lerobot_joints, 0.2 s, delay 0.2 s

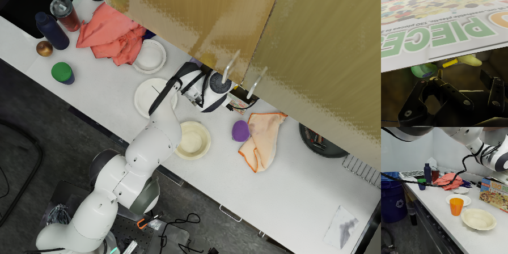R joints -18 49 0 -70 14 149 -5, 842 -258 104, 53 -4 -85, 35 92 17, 78. Camera 295 -286 1460, 19 7 -98, 36 -93 0
{"j1.pos": -18.0, "j2.pos": 48.5, "j3.pos": 0.0, "j4.pos": -70.4, "j5.pos": 14.4, "j6.pos": 149.3, "j7.pos": -4.9, "grip.pos": 88}

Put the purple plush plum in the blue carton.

{"j1.pos": -9.4, "j2.pos": 27.8, "j3.pos": -7.2, "j4.pos": -102.2, "j5.pos": 12.2, "j6.pos": 175.2, "j7.pos": -4.1, "grip.pos": 88}
